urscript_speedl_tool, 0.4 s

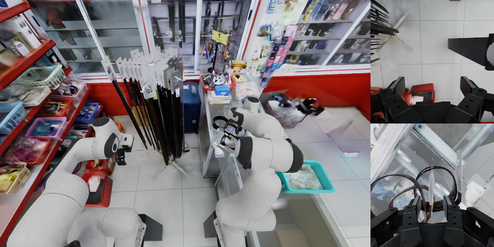R 407 931 666, 1 100 0, -72 1 -69, 36. L -365 812 395, 1 100 -2, 4 -3 -100, 85. Camera 1125, -1 78 62, 100 1 0

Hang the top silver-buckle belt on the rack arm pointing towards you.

speedl(in_tool([0.000, 0.000, 0.000, 0.00, 0.00, 0.00]), a=5) # right
rq_move(146) # right
speedl(in_tool([0.000, 0.000, 0.000, 0.00, 0.00, 0.00]), a=5) # left
rq_move(0) # left
